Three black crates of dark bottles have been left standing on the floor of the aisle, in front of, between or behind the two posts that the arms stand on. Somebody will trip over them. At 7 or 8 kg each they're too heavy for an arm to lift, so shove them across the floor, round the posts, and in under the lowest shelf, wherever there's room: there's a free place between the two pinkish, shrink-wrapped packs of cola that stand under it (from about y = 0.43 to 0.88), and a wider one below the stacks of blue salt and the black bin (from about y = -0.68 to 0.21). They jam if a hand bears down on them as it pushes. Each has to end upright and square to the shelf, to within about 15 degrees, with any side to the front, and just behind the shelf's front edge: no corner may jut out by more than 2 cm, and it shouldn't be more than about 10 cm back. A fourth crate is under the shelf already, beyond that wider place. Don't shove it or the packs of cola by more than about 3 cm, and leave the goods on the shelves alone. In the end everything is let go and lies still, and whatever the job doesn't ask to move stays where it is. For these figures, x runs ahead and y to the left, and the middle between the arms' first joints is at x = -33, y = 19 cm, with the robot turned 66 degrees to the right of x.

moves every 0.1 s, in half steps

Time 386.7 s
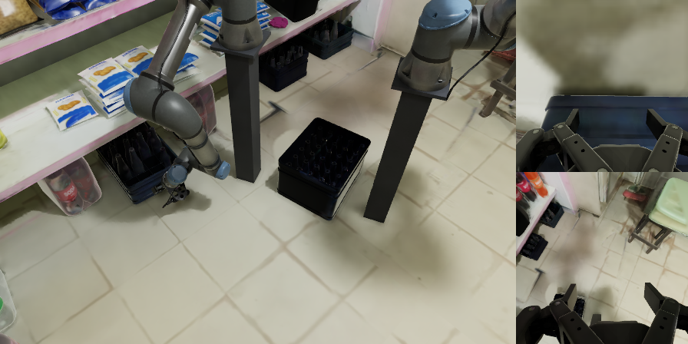C549 R671591593517590540593499463088 L384861545462580547422499438088

L498496526
L495494532
L492494535
L500500500500500500500
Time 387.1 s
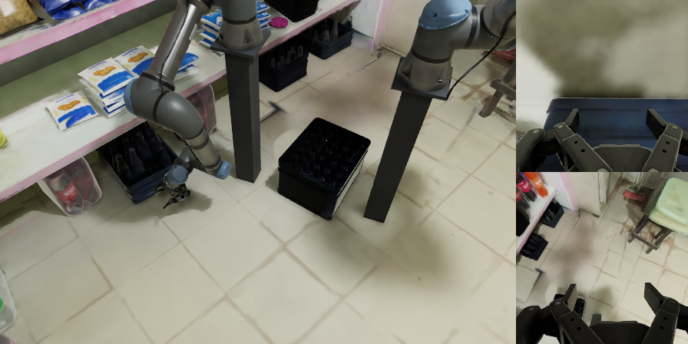C549 R671591593517590540593499463088 L385861544462580546422499438088

L500500500
hold
L507502493
hold
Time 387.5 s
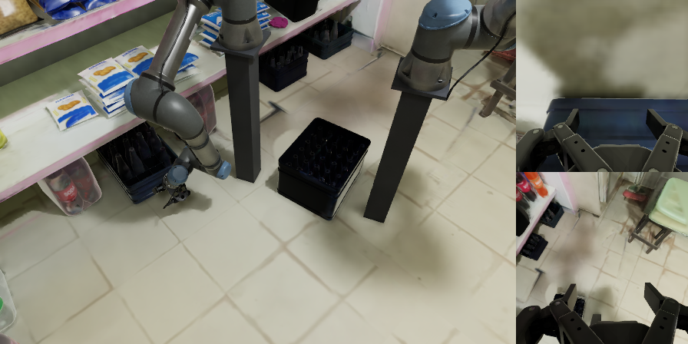C549 R671591593517590540593499463088 L385861544462580546422499438088

hold
L493506493
L488514486502500500500
L486518484
L492510501
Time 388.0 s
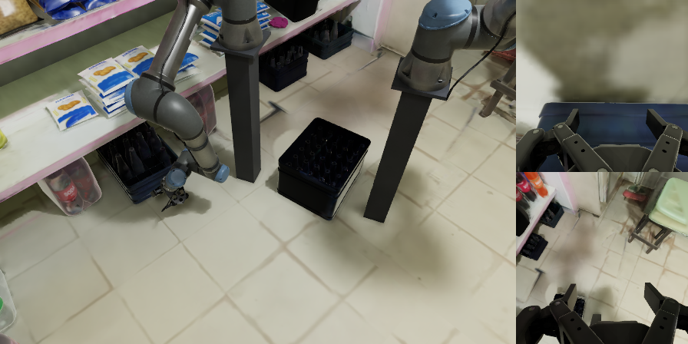C549 R671591593517590540593499463088 L383863541462580547422499438088

L494500513
L497496522
L497496522502500500500
L497496522
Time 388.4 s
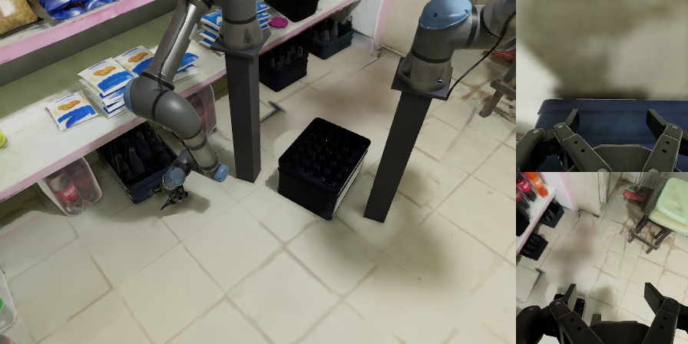C549 R671591593517590540593499463088 L382862544462580547422499438088

L496496524
L500500500
L500500500
L507500495
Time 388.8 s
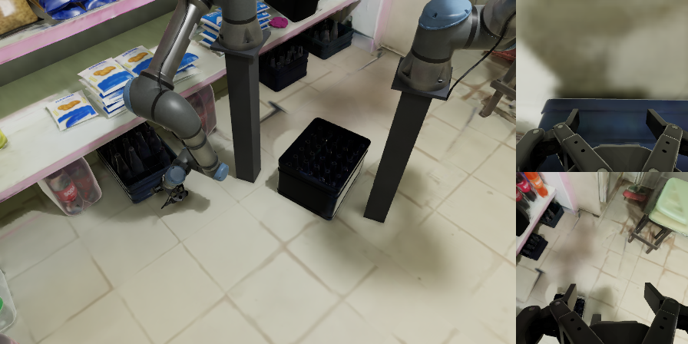C549 R671591593517590540593499463088 L383862544462580547422500438088

L501500494
hold
L499498506
L498496514
L495496517
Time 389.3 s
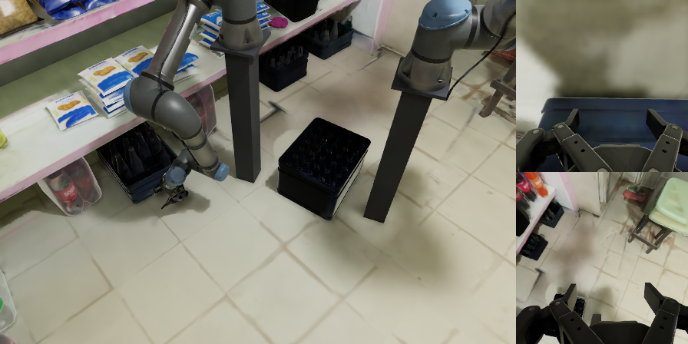C549 R671591593517590540593499463088 L383862545462580547422500438088

L495496519
L495494521500498500500
L500500500500500500500
L500500500
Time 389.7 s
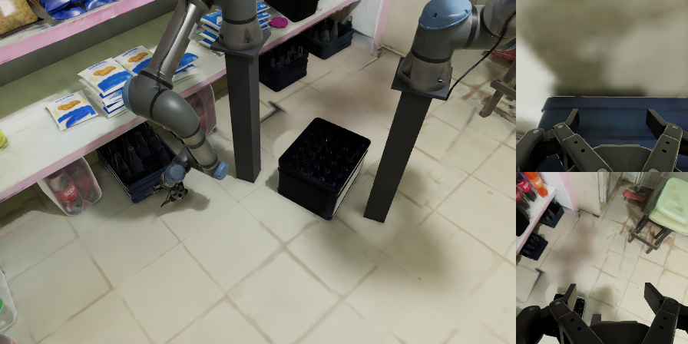C549 R671591593517590540593499463088 L382861546462580546422499437088

L510504489
L503502496
hold
L497498506
L496496514502498500500
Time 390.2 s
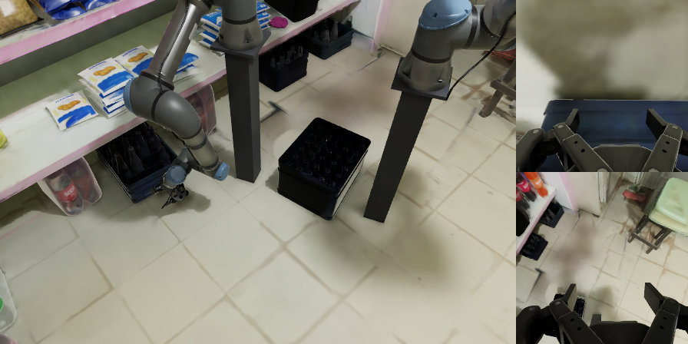C549 R671591593517590540593499463088 L383862545462580547422500438088

L495496519
L497496520
L497496522
L500500500
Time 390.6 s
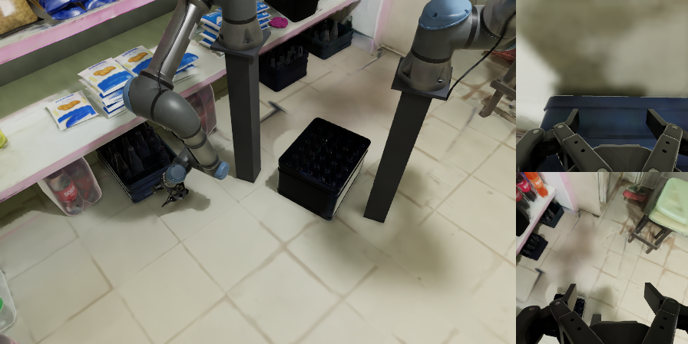C549 R671591593517590540593499463088 L382861546462580546422500437088

L500500500
L507502495
L504502488
L504502490
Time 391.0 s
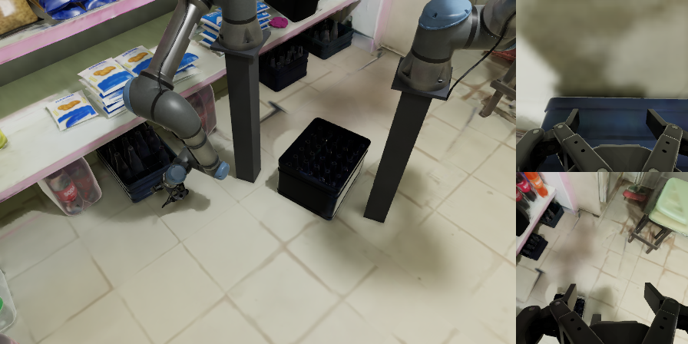C549 R671591593517590540593499463088 L383861545462580547422500437088

L503502494
L493506491
L486512484
L481516481
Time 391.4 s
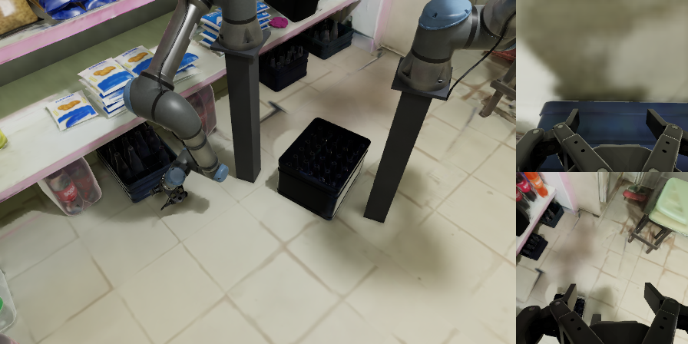C549 R671591593517590540593499463088 L381862543462580547422500437088

L488510498
L492502511
L497498522
L496496524
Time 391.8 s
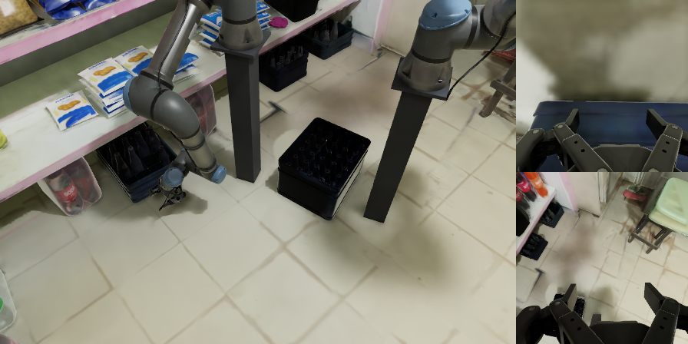C549 R671591593517590540593499463088 L380863544462580547422500437088

L497496522
L497496522
L496496526
L493496531502502500500
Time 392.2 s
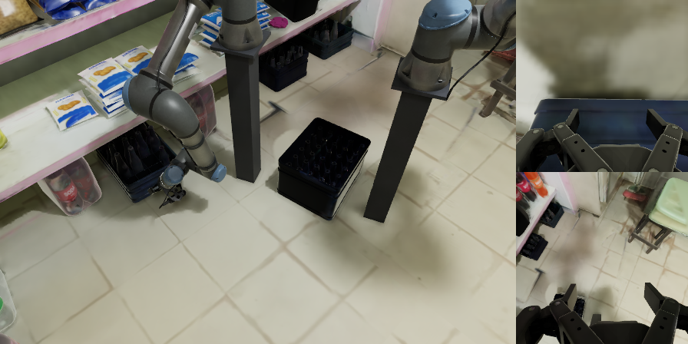C549 R671591593517590540593499463088 L380862545462580546422499437088

L491496529
L500500500500500500500
L500500500
L509506481
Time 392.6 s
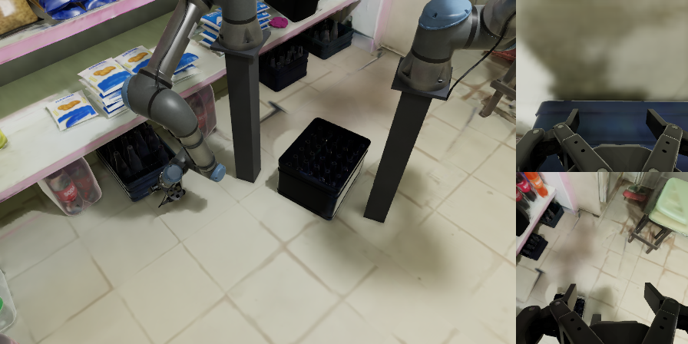C549 R671591593517590540593499463088 L379863545462581546422499437088

L504504488
L502500502
L498498516504500499500
L497496522
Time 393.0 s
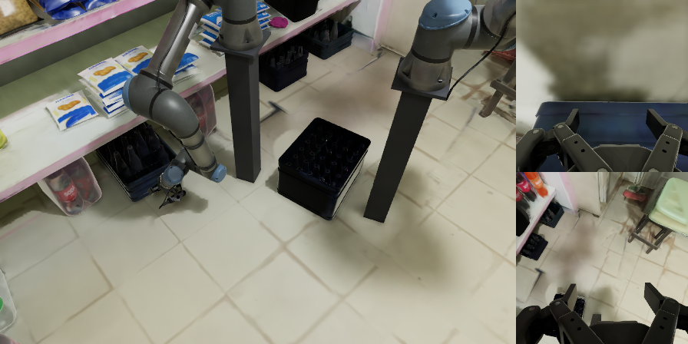C549 R671591593517590540593499463088 L379863545462580547422500437088

L495496519
L495494517
L493496517
L492494523
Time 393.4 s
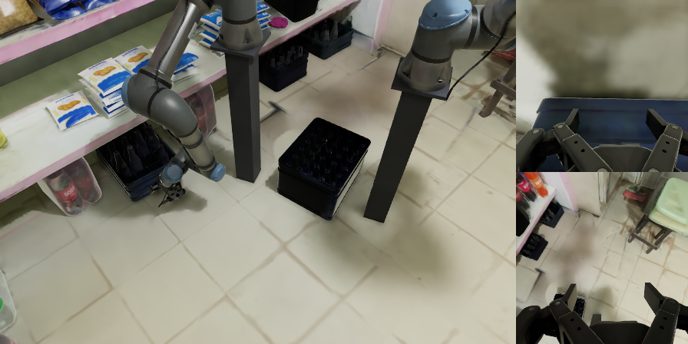C549 R671591593517590540593499463088 L379862547463580547422500437088

L492494527
L491494529
L500500500500500500500
L500500500
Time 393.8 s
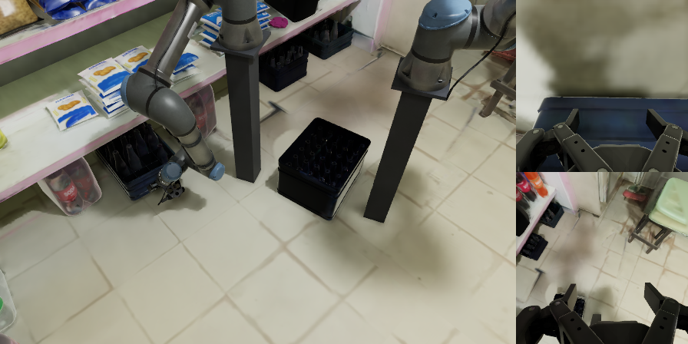C549 R671591593517590540593499463088 L379862548463580546422500437088

L516504476
L509502483
L501502492
L497498504502500500500
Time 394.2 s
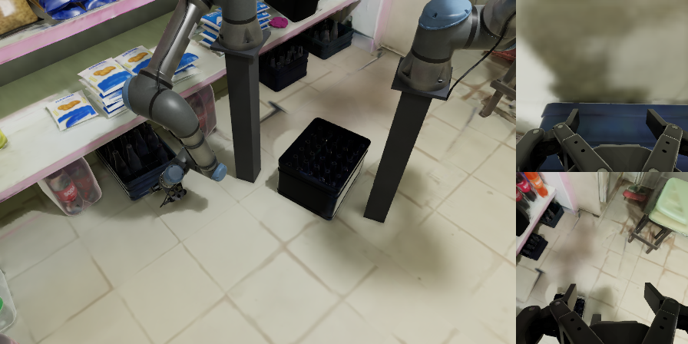C549 R671591593517590540593499463088 L380862546462580546423500437088

L496496512504500503500
L495494519
L495496519
L497496522
